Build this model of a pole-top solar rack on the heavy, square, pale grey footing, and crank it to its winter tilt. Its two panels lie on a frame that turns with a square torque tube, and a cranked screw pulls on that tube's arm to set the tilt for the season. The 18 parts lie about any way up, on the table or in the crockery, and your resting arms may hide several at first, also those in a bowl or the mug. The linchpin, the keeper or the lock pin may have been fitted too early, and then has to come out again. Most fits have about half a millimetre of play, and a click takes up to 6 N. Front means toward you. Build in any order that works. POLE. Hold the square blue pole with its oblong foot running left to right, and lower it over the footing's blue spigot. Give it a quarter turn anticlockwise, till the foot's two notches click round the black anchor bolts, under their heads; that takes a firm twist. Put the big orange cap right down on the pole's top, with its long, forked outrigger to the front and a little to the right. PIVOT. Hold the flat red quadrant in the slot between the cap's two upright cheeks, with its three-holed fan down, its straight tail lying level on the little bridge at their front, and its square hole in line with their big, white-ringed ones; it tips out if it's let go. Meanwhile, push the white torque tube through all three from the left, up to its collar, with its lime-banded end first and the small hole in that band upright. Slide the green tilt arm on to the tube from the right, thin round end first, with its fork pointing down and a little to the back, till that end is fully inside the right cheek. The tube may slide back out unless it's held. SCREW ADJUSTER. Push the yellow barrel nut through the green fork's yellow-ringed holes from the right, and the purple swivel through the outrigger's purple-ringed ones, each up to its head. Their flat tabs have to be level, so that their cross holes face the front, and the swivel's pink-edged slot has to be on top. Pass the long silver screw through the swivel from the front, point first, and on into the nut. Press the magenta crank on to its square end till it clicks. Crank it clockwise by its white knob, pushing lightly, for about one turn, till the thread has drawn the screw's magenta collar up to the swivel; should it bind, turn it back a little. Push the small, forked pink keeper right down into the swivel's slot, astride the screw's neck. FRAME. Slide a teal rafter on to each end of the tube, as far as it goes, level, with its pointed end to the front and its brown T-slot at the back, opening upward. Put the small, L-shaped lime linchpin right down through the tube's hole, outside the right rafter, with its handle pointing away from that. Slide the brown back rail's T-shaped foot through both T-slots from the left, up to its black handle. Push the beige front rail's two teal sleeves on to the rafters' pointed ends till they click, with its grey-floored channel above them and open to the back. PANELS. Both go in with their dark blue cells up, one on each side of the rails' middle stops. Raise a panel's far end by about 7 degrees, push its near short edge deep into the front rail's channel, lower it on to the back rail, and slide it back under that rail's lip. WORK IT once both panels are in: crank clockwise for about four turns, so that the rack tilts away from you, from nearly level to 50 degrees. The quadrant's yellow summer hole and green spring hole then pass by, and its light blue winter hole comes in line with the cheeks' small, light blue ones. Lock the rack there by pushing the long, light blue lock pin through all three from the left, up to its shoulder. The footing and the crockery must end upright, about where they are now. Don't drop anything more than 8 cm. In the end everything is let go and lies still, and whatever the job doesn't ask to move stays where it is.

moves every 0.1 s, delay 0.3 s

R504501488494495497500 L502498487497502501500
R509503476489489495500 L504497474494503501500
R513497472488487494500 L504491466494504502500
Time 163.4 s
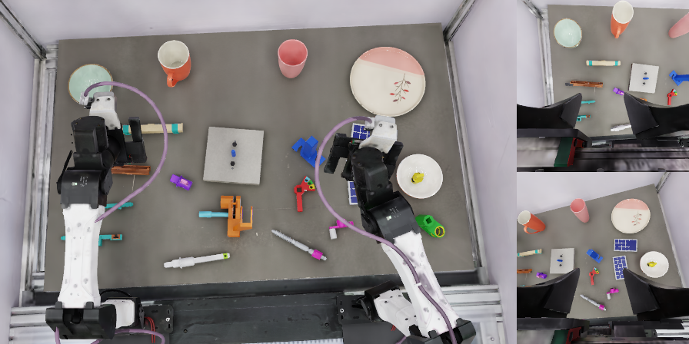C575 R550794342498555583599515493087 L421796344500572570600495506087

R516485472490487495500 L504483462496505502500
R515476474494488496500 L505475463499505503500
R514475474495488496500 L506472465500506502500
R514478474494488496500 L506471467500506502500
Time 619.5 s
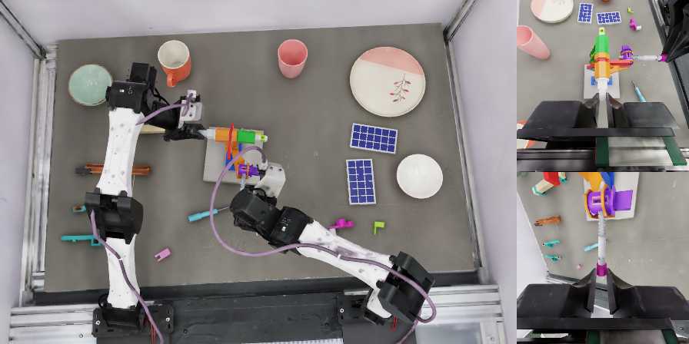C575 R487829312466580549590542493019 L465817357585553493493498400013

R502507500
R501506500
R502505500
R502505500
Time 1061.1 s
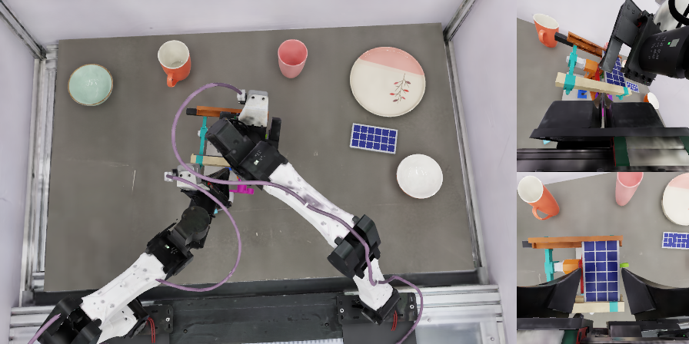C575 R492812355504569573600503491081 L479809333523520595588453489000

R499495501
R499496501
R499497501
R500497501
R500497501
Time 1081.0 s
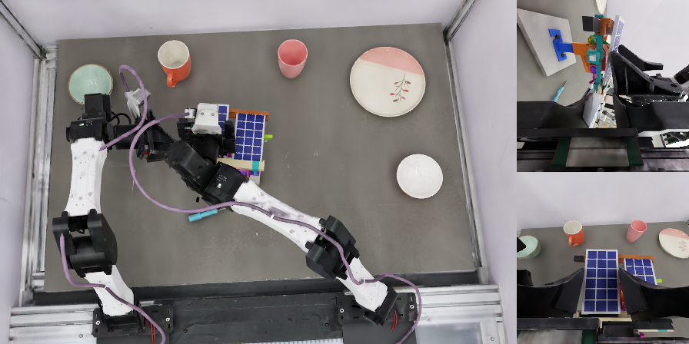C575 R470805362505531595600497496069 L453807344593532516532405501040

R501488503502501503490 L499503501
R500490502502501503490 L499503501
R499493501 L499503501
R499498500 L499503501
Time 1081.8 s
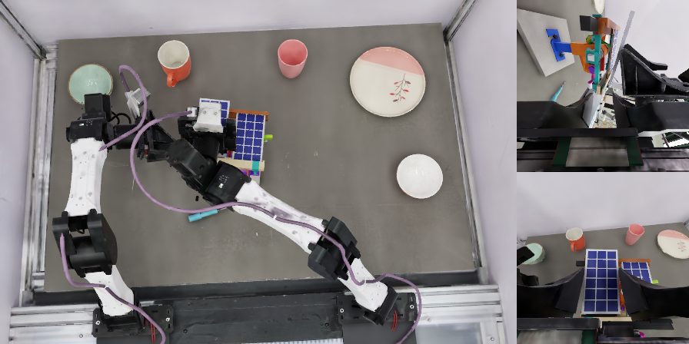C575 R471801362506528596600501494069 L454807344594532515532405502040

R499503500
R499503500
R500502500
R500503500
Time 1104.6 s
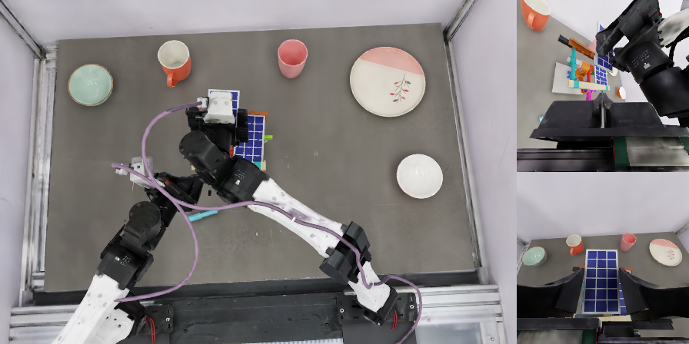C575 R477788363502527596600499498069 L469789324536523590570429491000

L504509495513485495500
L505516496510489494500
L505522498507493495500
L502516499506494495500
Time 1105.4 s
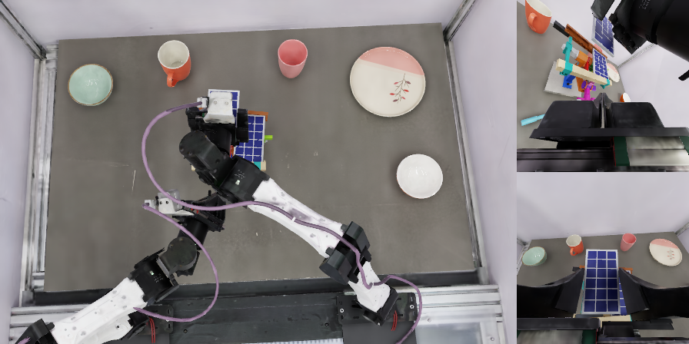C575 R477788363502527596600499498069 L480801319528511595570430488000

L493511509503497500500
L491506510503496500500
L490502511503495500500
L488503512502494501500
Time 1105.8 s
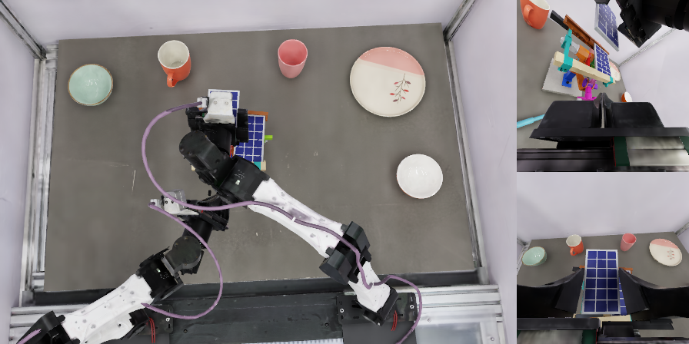C575 R477788363502527596600499498069 L481807320528512595571431488000

L488504512501494501500
L488503512502494501500
L489502512502494501500
L490500511502494501500
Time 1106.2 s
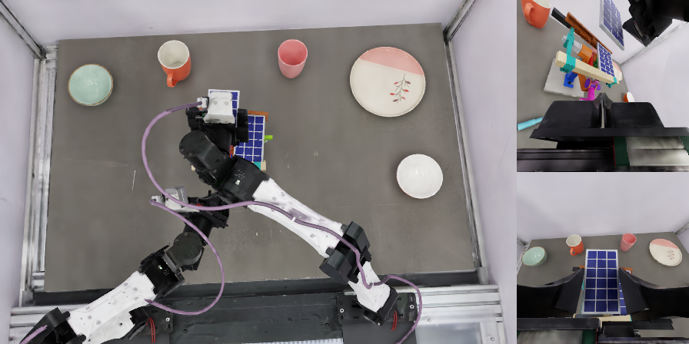C575 R477788363502527596600499498069 L480809322527514595572432489000

L491496509503495500500
L491492508504495499500
L491491507504495498500
L492491507504495498500
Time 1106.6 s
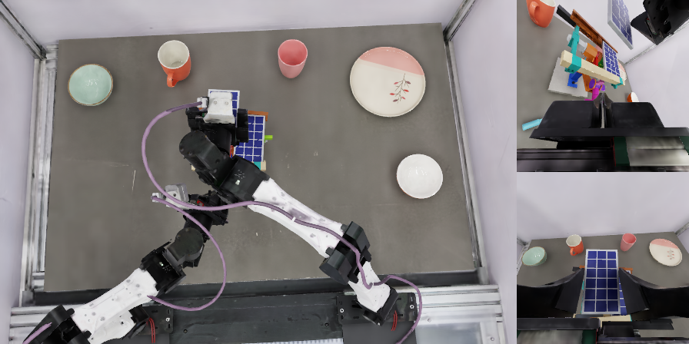C575 R477788363502527596600499498069 L479811324526516595574433491000

L492491506504495498500
L492491506504495498500
L492491506504495498500
L494494504503496499500
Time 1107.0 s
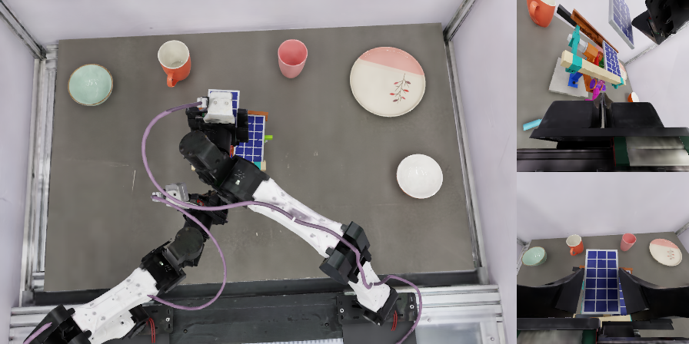C575 R477788363502527596600499498069 L479811324526516595574433491000

L495496503502497500500
L496499501
L498501500
L499502500
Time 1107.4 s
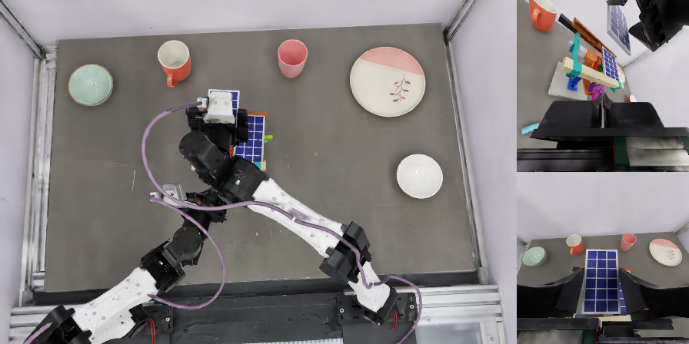C575 R477788363502527596600499498069 L478809326524513596573432491000

L499502499
L500502499
L500502499
L500502499
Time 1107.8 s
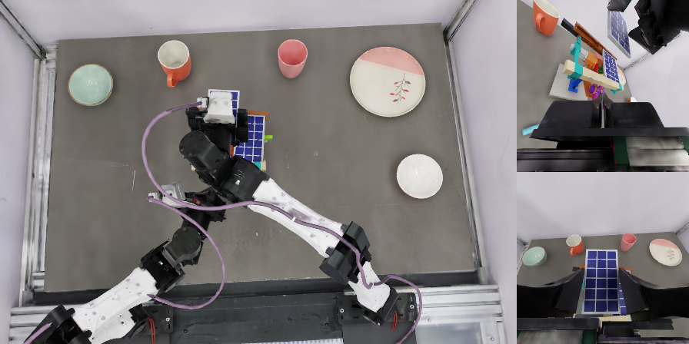C575 R477788363502527596600499498069 L478809326522512597573433492000

L500502499
L500502499
L500502499
L500502499
L501502502
L501502504
L501502507
L502501508
L504500509
L505497509
L506494510501503499500
L507491511502503499500
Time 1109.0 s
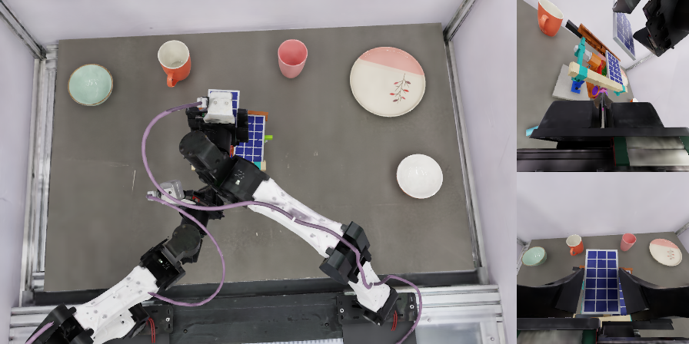C575 R477788363502527596600499498069 L476811328520514597575434494000

L508488512502503498500
L509486512503503498500
L510484512503502497500
L510485512503502497500
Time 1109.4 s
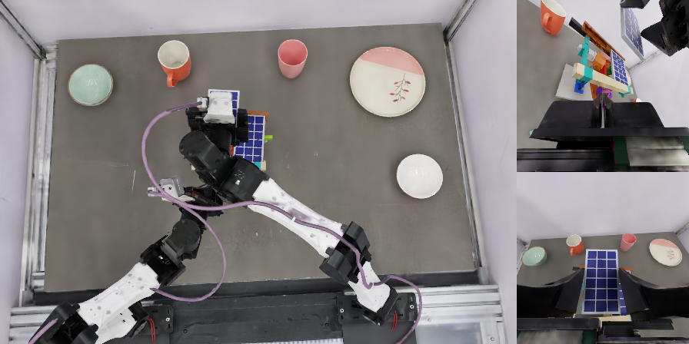C575 R477788363502527596600499498069 L475813330520516597576435495000

L509485512503502497500
L508485512504502497500
L507484512504501497500
L507483513504501497500
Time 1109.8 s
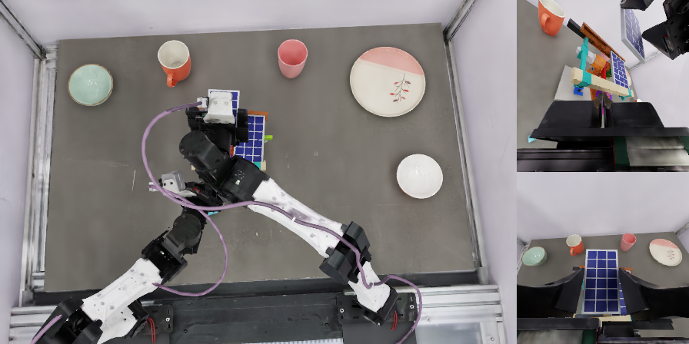C575 R477788363502527596600499498069 L476813332520516597576435495000

L506482514504500497500
L506482514504500496500
L506482514504500496500
L505481514504500496500
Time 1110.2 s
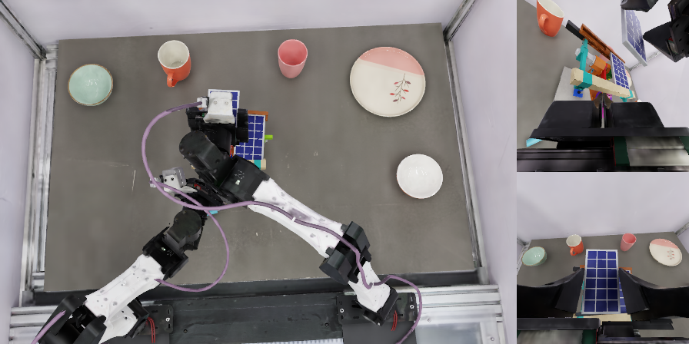C575 R477788363502527596600499498069 L476813335520517596576435495000

L506480512505500496500
L506480510505500496500
L507481507505501496500
L506482507504501496500
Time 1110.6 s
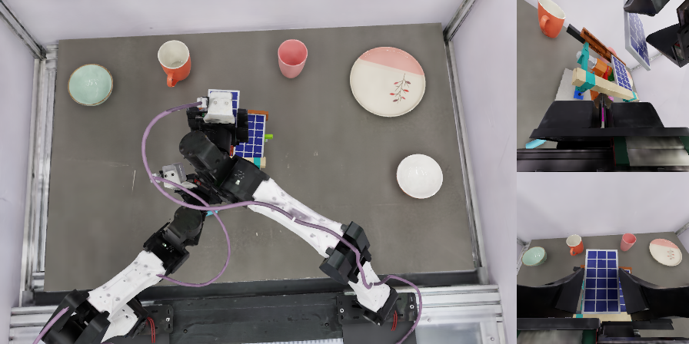C575 R477788363502527596600499498069 L475813337519517597576435496000

L506481507505501496500
L506481507504501496500
L506483506504500496500
L504488503503500497500
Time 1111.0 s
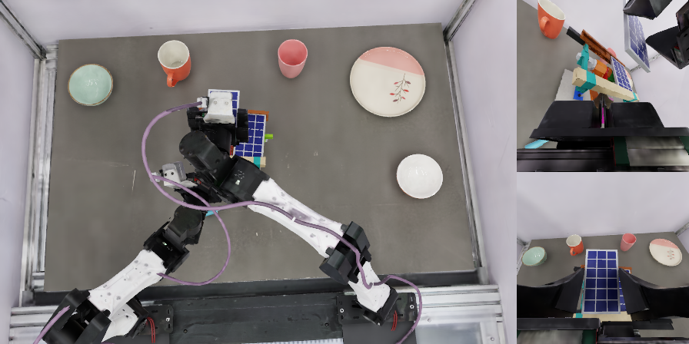C575 R477788363502527596600499498069 L476812337520517597576435496000

L503490502503500497500
L502490501503500498500
L502490501503500498500
L502490501503500498500
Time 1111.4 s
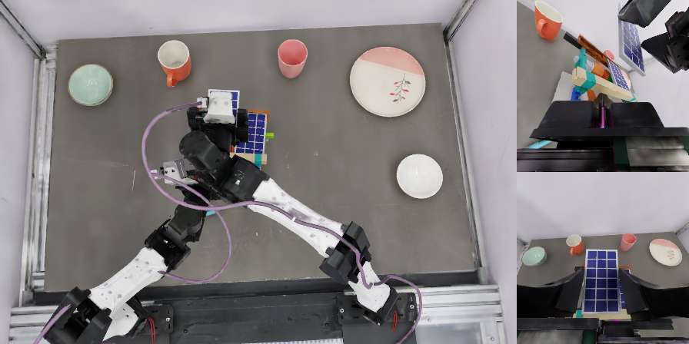C575 R477788363502527596600499498069 L476811338520515597575435495000

L502491501503500498500
L502491501503500497500
L502491501502500497500
L502491501502500497500
L502491501502500498500
L502491501502500498500
L501492501502500498500
L501492501502500498500
L501492501502500498500
L501492501502500498500
L501492501
L501492501
L501493501
L501493501
L501493501
L501493501
L501494501
L501494501
L501494501
L500494501
L500494501
L501494501
L501494500
L501494501
L500494501
L500494501
L500495497
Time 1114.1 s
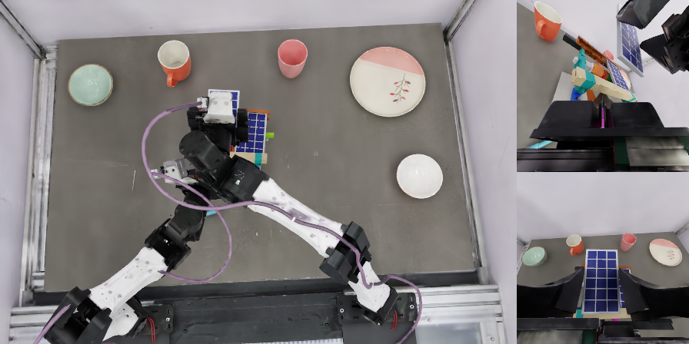C575 R477788363502527596600499498069 L477810339520515597576435495000

L500496494
L500497491501501498500
L498498488
L497500486501501499500
L495503485
L488506482
L482518480496499503500
L481553480487499512500
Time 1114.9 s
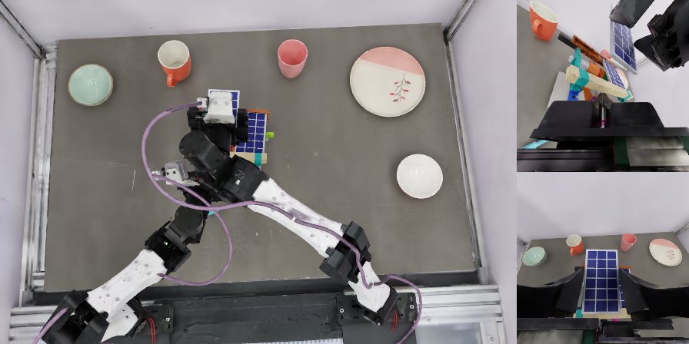C575 R477788363502527596600499498069 L478807337522512597574433491000

L487579485480500518500
L492595490477500522500
L495603493475500524500
L495604493475500524500
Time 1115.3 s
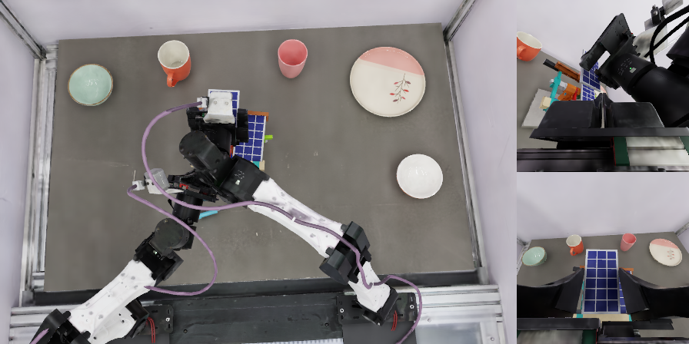C575 R477788363502527596600499498069 L475783333521487597560423477000

L495603493475501524500
L495603493475501524500
L495599493476501523500
L496587493478501521500
L491569493481501518500
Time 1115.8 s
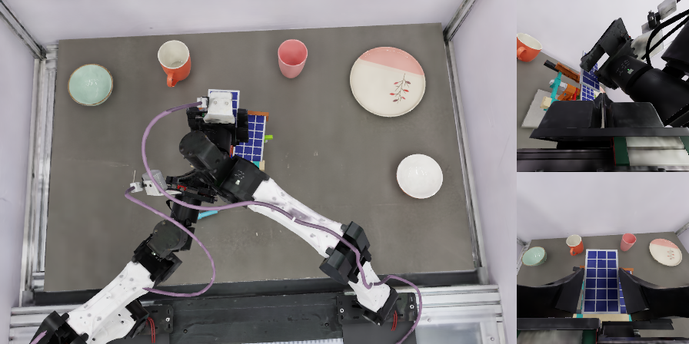C575 R477788363502527596600499498069 L475787333521490597561424479000

L487549494485501514500
L486533495489501511500
L487524495491500509500
L486521496492500508500
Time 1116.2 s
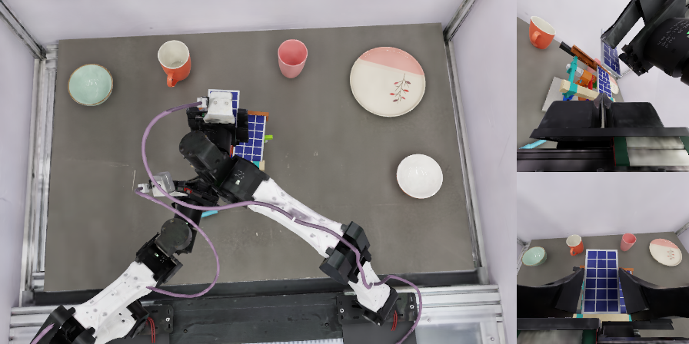C575 R477788363502527596600499498069 L474802332522504597569429487000

L486522496492500508500
L484522497493500508500
L484521496493500508500
L488522495493501508500
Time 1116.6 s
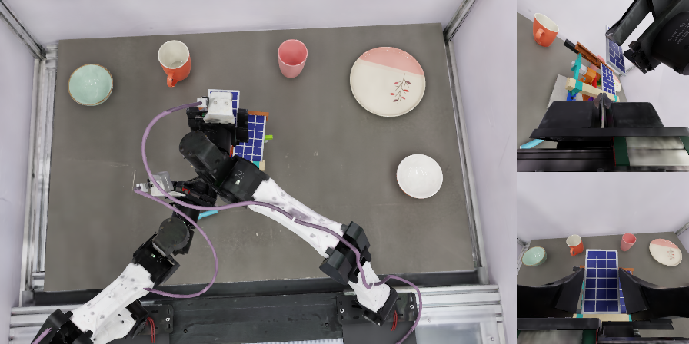C575 R477788363502527596600499498069 L473802332522505597570429488000

L491522495492501507500
L493524495492501507500
L494525496492500508500
L493524496492500507500
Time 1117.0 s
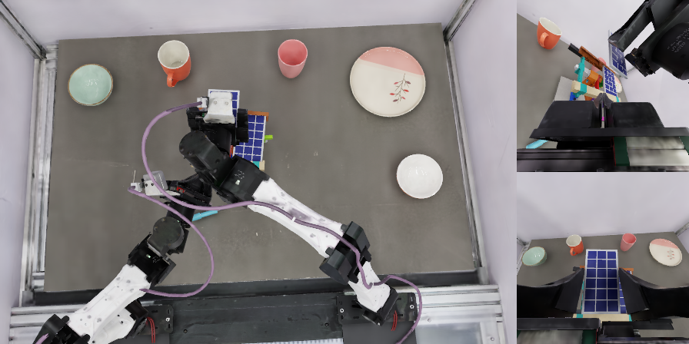C575 R477788363502527596600499498069 L470802332522505597570429487000

L493523496492500507500
L494522496493500507500
L496517497494500506500
L498513498495500504500
